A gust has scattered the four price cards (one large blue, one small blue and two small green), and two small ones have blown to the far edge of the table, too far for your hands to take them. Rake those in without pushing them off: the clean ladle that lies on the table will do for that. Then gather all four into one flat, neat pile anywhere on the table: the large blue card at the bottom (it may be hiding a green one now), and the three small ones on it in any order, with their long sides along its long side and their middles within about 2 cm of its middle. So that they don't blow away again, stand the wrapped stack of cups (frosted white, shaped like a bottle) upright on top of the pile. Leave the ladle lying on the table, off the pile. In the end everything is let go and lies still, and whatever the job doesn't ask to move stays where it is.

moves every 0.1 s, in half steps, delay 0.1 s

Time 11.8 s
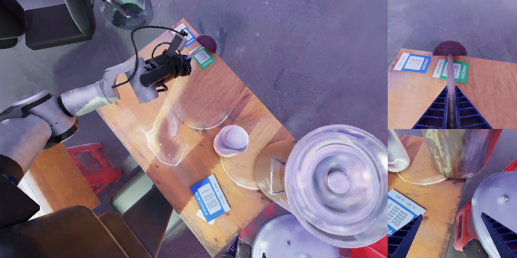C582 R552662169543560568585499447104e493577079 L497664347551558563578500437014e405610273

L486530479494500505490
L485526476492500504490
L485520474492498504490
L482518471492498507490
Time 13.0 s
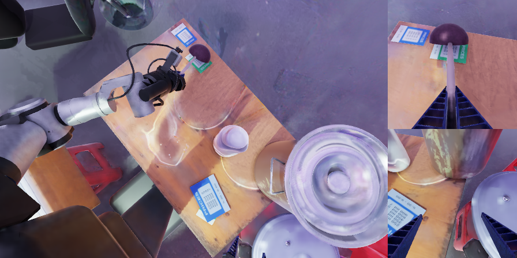C582 R552662169543560568585499447104e493577079 L489671333543568560581500442014e400613268

L490506470496494502490
L493506477
L494506478496496502490
L493506477494496501490
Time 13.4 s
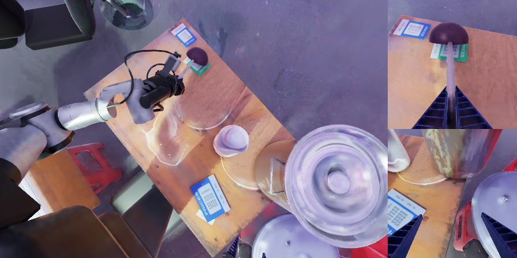C582 R552662169543560568585499447104e493577079 L487671329540569560583500445014e399614266

L494506475
L493506480497496500490
L495506481
L496504482496496502490
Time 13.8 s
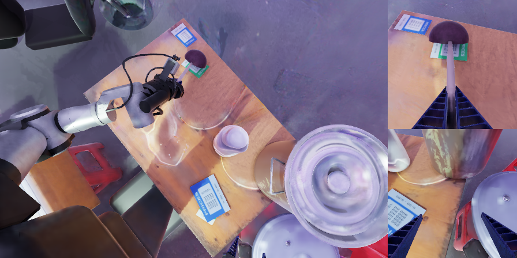C582 R552662169543560568585499447104e493577079 L486671326538570560584500446014e398615265

L495504484
L496504485
L496506485
L496506485497498500490
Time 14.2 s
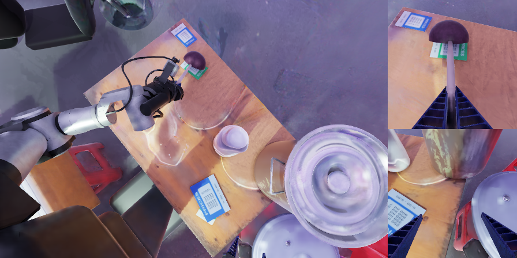C582 R552662169543560568585499447104e493577079 L486671324537571560585500448014e398615264

L496504485
L497504488497498500490
L497504488
L497506488497498500490
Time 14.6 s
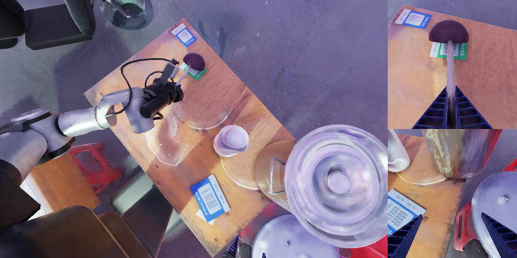C582 R552662169543560568585499447104e493577079 L485671322536571560586500448014e398616263

L497506488
L497506488497498500490
L495506486496496502490
L495504486
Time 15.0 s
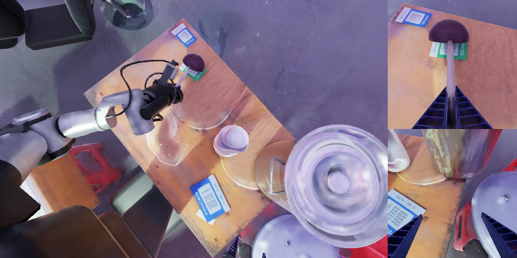C582 R552662169543560568585499447104e493577079 L485672321536572560586499449014e398616262

L497504488
L498504489
L497504490
L498504493
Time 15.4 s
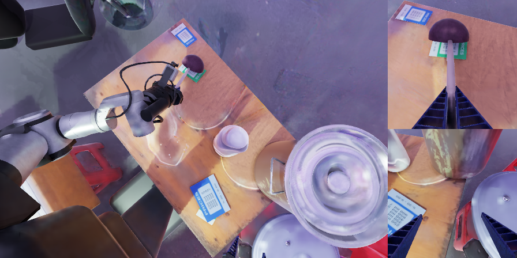C582 R552662169543560568585499447104e493577079 L484672319535572560587500450014e398617262

L499504494
L499504494
L498504496
L498504496
L498504496
L500502497
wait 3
L494500488498498499490
L490500477494496498490
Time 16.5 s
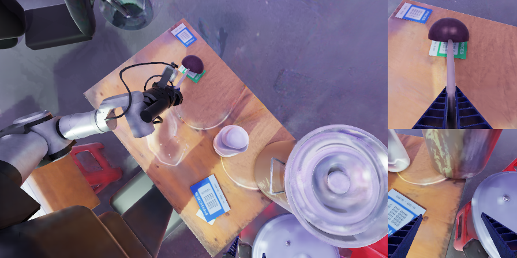C582 R552662169543560568585499447104e493577079 L484672318534573559587499451014e398617261

L487502475494496498490
L487500478495494496490
L485500476494494498490
L487498475494496498490
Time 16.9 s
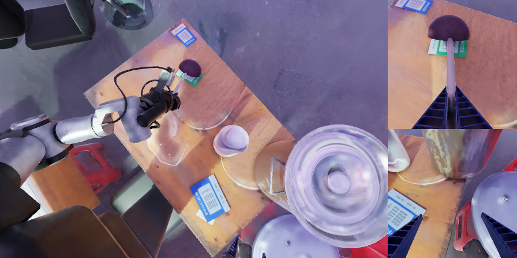C582 R552662169543560568585499447104e493577079 L481673313534575557589495454014e396618258

L487498475495496496490
L491500483495496496490
L493500482496496499490
L494498478497494500490
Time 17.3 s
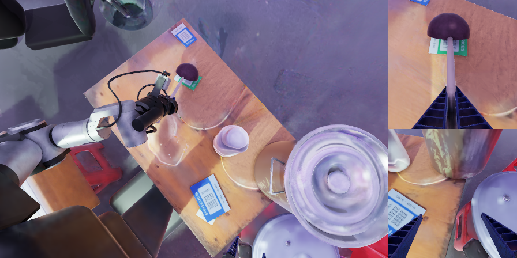C582 R552662169543560568585499447104e493577079 L479673308533577555590492457014e394618255

L496498472499494502490
L496500472499494502490
L496500472497494500490
L496500472497494500490
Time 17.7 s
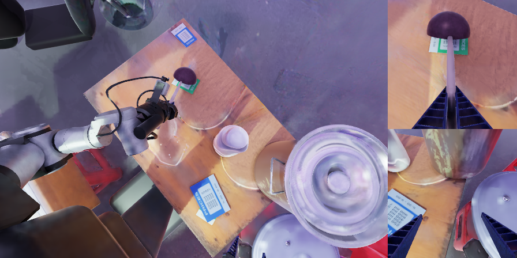C582 R552662169543560568585499447104e493577079 L478673302530578555592492461014e394620252

L496498472497494500490
L497498480
L497500480500496500490
L498500476500494500490
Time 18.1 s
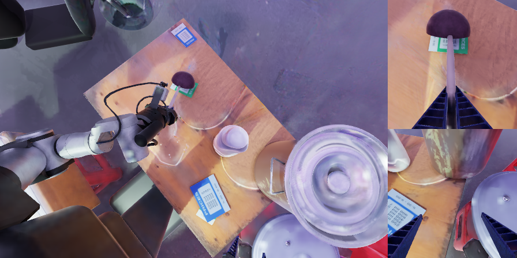C582 R552662169543560568585499447104e493577079 L477673297528579555593492465014e395621249

L500498470497494500490
L499498472497494500490
L499500472497494500490
L498500473497494500490
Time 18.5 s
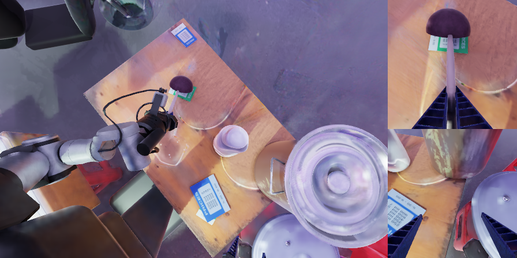C582 R552662169543560568585499447104e493577079 L477673291525580554595492469014e397623245

L498500473497494500490
L499500479
L498472526512502497490
L497446570524508491490
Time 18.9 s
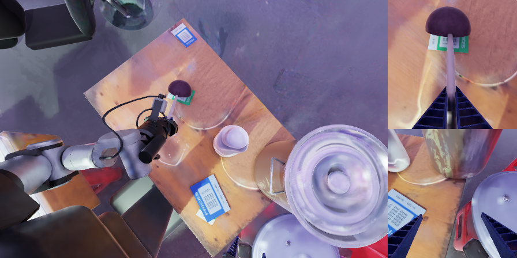C582 R552662169543560568585499447104e493577079 L476672287523581554596492472014e397623243

L496432595531510489490
L495432592531510489490
L495432592531510489490
L494432591532510491490
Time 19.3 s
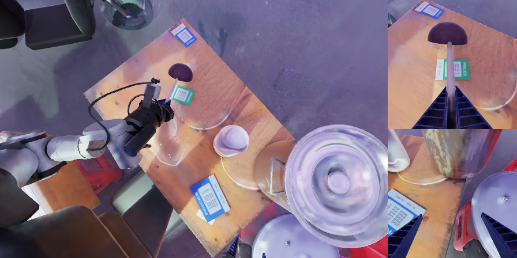C582 R552662169543560568585499447104e493577079 L476660304533566567593491463014e390619249

L495458556519504495490
L498484519507500498490
L500496503
L502496504
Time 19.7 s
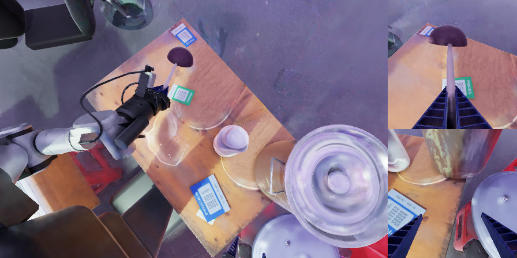C582 R552662169543560568585499447104e493577079 L475654313537558573591492460014e386616252

L501496506
L502494504
L500494503
L500496503
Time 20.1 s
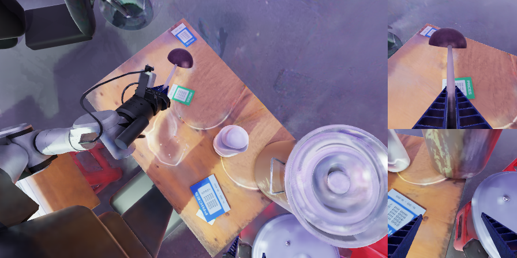C582 R552662169543560568585499447104e493577079 L475654313537558573591492460013e386616252

hold
hold
hold
hold
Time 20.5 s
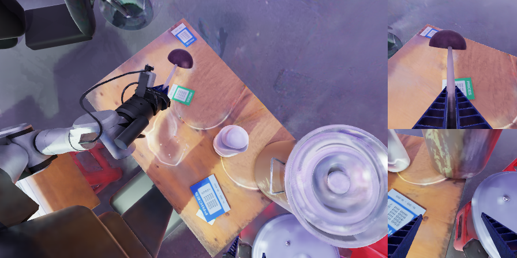C582 R552662169543560568585499447104e493577079 L475653313537557573591492460013e386616252

hold
hold
hold
hold
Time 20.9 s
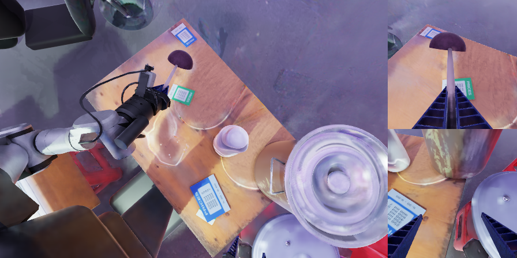C582 R552662169543560568585499447104e493577079 L475653313537557573591492460013e386616252

hold
hold
L504500501e500498503
L513500502502502497490e503498510
L528502503502504494490e507496518
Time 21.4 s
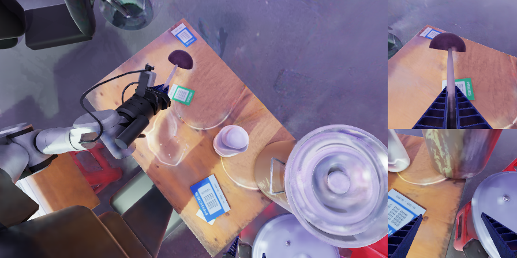C582 R552662169543560568585499447104e493577079 L476653314538557573591491460013e386615253

L542506504502506491490e512494527
L556506505504508488490e516492535
L562508507506512485490e519488542
L568510506506514485490e521482546
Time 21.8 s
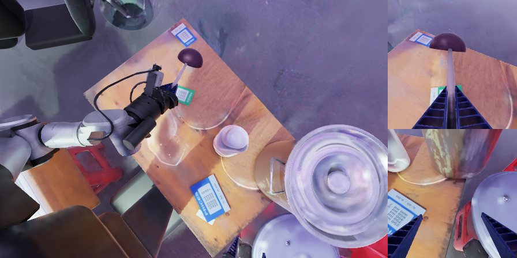C582 R552662169543560568585499447104e493577079 L486653315546551573588485455013e389614259

L567512508505516486490e525480549
L568512509504518485490e527474553
L562516514505518486490e529470555
L554520518504520491490e530464556
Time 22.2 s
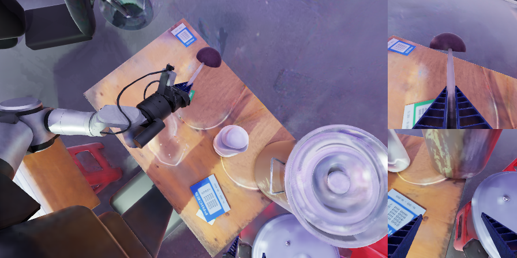C582 R552662169543560568585499447104e493577079 L500655317560542568580476445013e394609270

L543524525502520494490e530458556
L529524537501518496490e528454552
L515526546500518500490e526452548
L500526560500516503490e525448547
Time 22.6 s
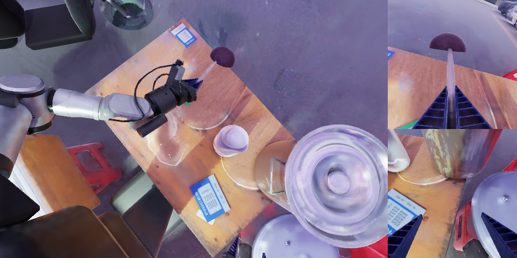C582 R552662169543560568585499447104e493577079 L509659322572538559569471434013e399600281

L484522574500512507490e523444543
L469518584499506512490e519444537
L455510596498502513490e516444532
L441502604498498516490e512444527
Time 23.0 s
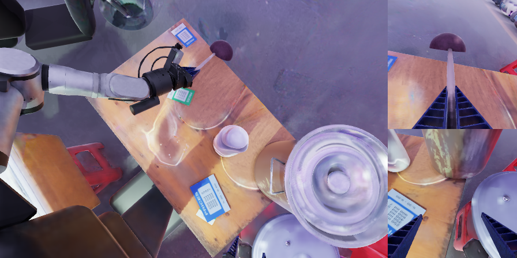C582 R552662169543560568585499447104e493577079 L505664337574542551565472429013e403589289

L431492611498494516490e507446523
L426484607498490513490e507450518
L421478604500486513490e502456514
L423474595500486513490e500460510
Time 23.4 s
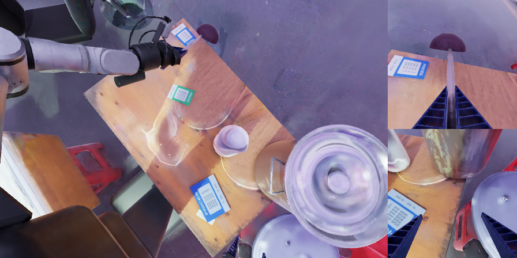C582 R552662169543560568585499447104e493577079 L491662358567551553571477433013e405578293

L431472581500486510490e500466507
L441474568501488508490e499472504
L455480549501490506490e499480504
L473486529500494503490e499488502
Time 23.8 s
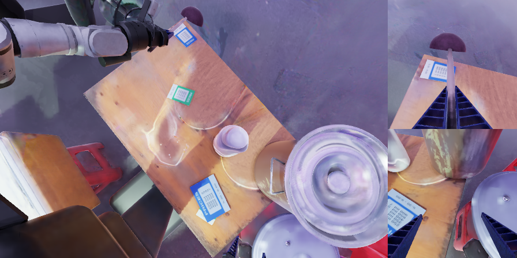C582 R552662169543560568585499447104e493577079 L478657373559556558577482439013e405572295

L489492512e499496502
L496496505
L499498504
L499498504
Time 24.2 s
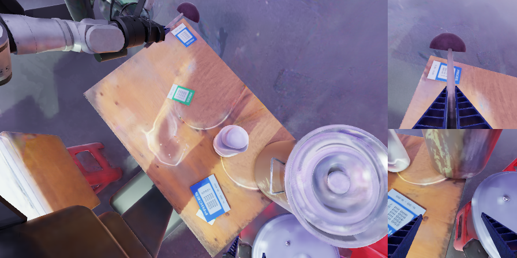C582 R552662169543560568585499447104e493577079 L476656375557557559578483440013e405570295

hold
hold
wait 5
L500512497
L499524494
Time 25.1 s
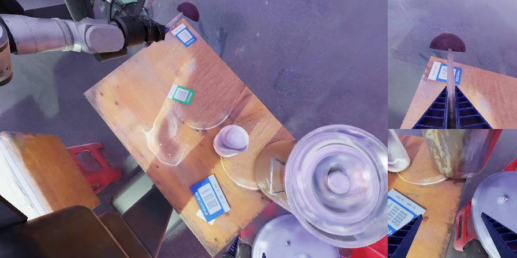C582 R552662169543560568585499447104e493577079 L476656375557557559579483441013e405571295

L496530492
L496528495497498500490
L496528495
L498528493
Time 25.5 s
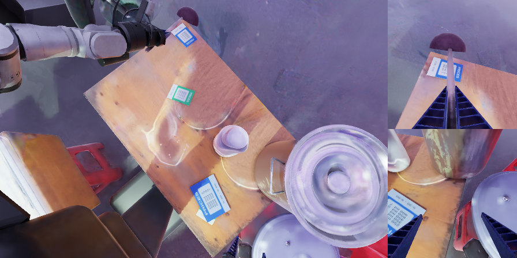C582 R552662169543560568585499447104e493577079 L475662374557557559579482442013e405576294

L495522494
L493518492496502502490
L491522488493504502490
L490524487492504501490
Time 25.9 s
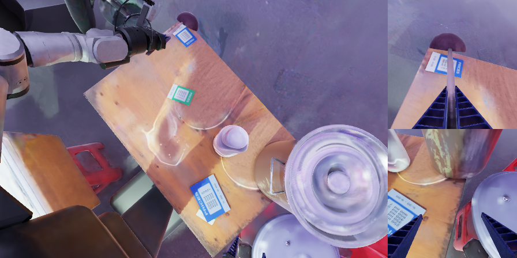C582 R552662169543560568585499447104e493577079 L475667372557559557579481441013e404580293

L487524488490502500490
L488524486490502500490
L484518478493500502490
L484508475494498501490
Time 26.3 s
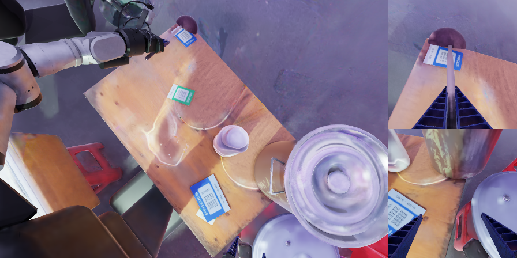C582 R552662169543560568585499447104e493577079 L473670370558562553578478441013e401586290

L483506469495502504490
L487506468494500501490
L486504469496498502490
L487504468495498504490e505454514
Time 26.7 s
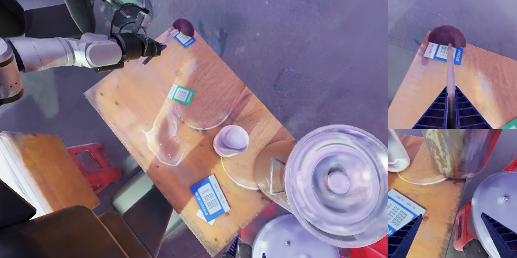C582 R552662169543560568585499447104e493577079 L469671365557563552579476444013e399580291

L484506468495500504490
L488506473
L488506473496500502490
L486504472495498504490
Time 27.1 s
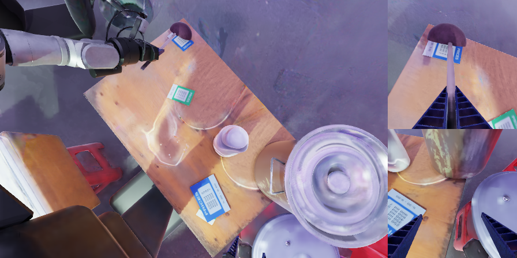C582 R552662169543560568585499447104e493577079 L467671360556565552580475446013e399573293

L486504469e507468508
L487504468498500503490
L487506468496500505490
L487504468495498504490
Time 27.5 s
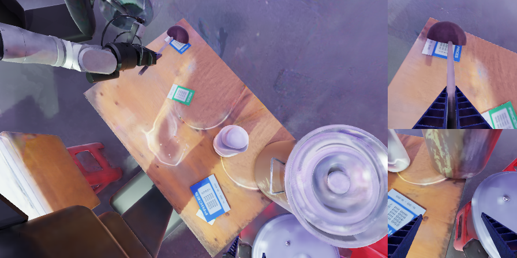C582 R552662169543560568585499447104e493577079 L465671355554567551581475448013e399568294

L486504469
L489504474
L489504474496498502490
L487502470496496502490
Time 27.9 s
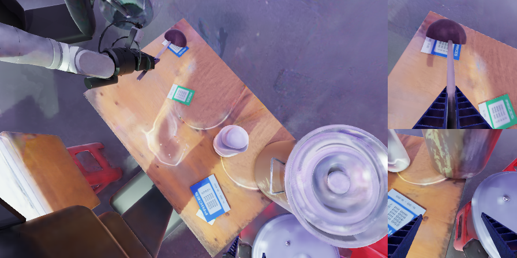C582 R552662169543560568585499447104e493577079 L463672350552568551582475449013e399565294

L487504468496498502490
L487504468495500504490
L486504469495498504490e482494494
L487502468e479498494
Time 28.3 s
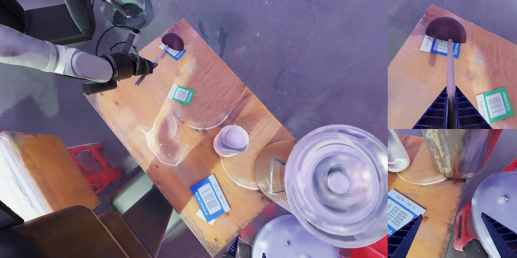C582 R552662169543560568585499447104e493577079 L460672345550570551584475452013e398562294

L487504468496498502490
L489504474
L491502473496498502490
L489502472
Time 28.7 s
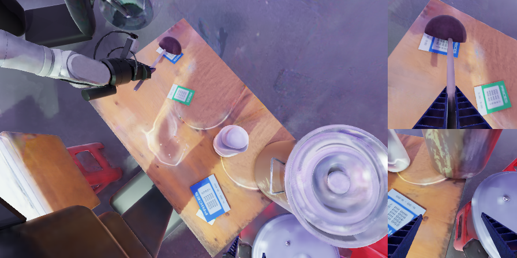C582 R552662169543560568585499447104e493577079 L458672340548572550585475454013e395561293

L490502467496498502490
L489504469
L490504467496498502490e485500494
L487504468
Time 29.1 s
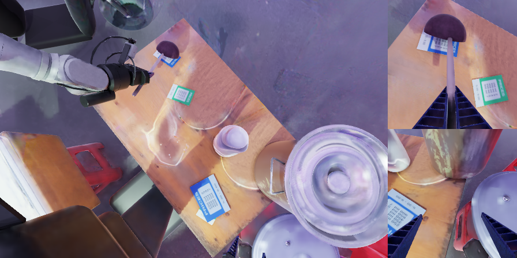C582 R552662169543560568585499447104e493577079 L457672334547573550586475456013e394560293

L488502466494496501490
L491502473
L493502472
L490502470496498502490
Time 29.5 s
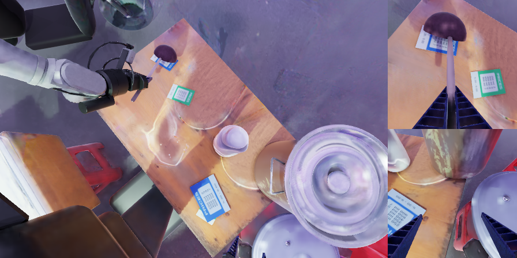C582 R552662169543560568585499447104e493577079 L455672329545574550587475458013e392560292

L488504466495498504490
L490504467496498502490
L490502467496498502490
L488502466
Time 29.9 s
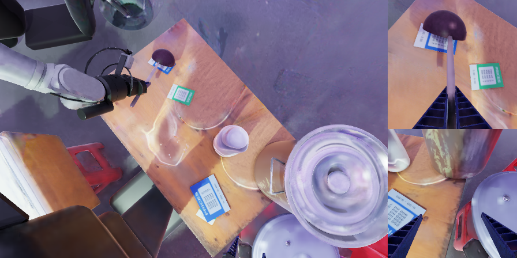C582 R552662169543560568585499447104e493577079 L453672324543576549588475460013e391559292

L490504467496498502490
L492504471
L492504471496498502490
L489504469496498502490
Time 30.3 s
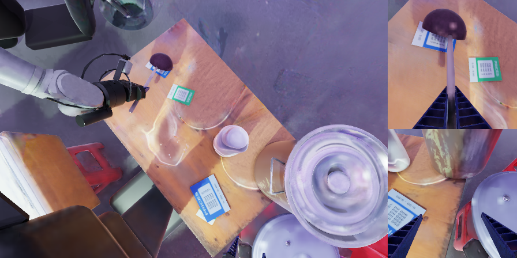C582 R552662169543560568585499447104e493577079 L452672318542577549589475462013e391559292

L491502466496498502490
L489502464494498501490
L491504466494498501490
L490504467496498502490
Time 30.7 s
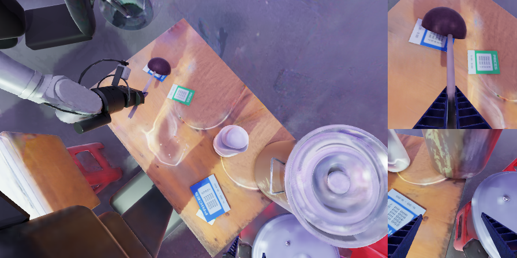C582 R552662169543560568585499447104e493577079 L451673313541578548590475465013e390559291

L491504466496498502490
L494504468e491508496
L495504471496498502490e489508494
L495504474494498501490
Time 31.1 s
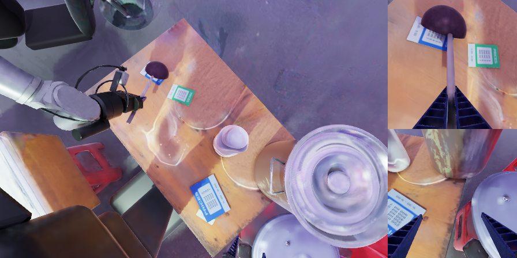C582 R552662169543560568585499447104e493577079 L449673308539579548591475467013e389560291

L498502473
L497502475496500502490
L497502478
L499502479497498500490
